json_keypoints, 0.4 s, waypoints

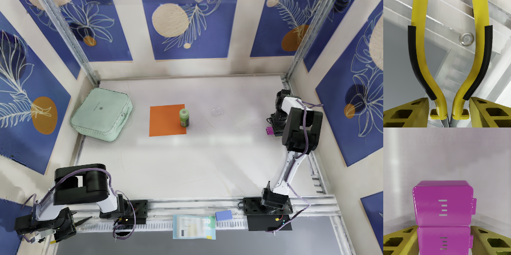R 369 -425 7, 0 -13 -99, -100 -7 1, 41. L -65 522 15, -8 15 -99, 89 46 0, 34. Camera -160 -5 959, 51 1 -86, -2 -100 -3
{"right": {"points": [369.4, -409.3, 126.3, 399.4, -423.3, 7.0, 338.7, -427.3, 7.8]}, "left": {"points": [-55.5, 504.0, 132.9, -40.8, 534.2, 14.6, -88.4, 509.6, 14.5]}}

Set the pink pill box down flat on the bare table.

{"right": {"points": [369.4, -409.3, 126.4, 397.2, -423.5, 7.1, 340.9, -427.2, 7.8]}, "left": {"points": [-54.1, 502.6, 146.1, -41.4, 532.0, 27.9, -85.4, 509.3, 27.9]}}
